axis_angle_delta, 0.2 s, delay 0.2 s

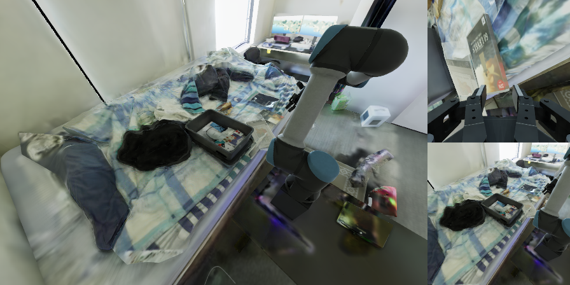R 315 -437 135, 30 61 -74, -38 -63 -68, 37. Camera 63 505 769, 48 -44 -76, -70 -71 -4

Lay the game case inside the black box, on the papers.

position: -0.6 0.4 0.0; rotation: 0.15 -0.97 0.20 2.6; gripper: 3.7
